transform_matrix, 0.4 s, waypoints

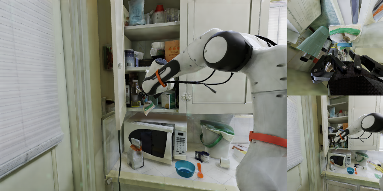R 780 -87 443, 76 -13 -64, -21 88 -43, 65. Camera -71 434 560, 85 -52 -10, -53 -85 -1
matrix: -0.616 -0.207 0.760 0.780 -0.457 0.880 -0.131 -0.087 -0.642 -0.428 -0.636 0.443; gripper: 0.065

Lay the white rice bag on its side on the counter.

matrix: -0.615 -0.208 0.760 0.780 -0.459 0.879 -0.131 -0.087 -0.641 -0.429 -0.636 0.443; gripper: 0.026
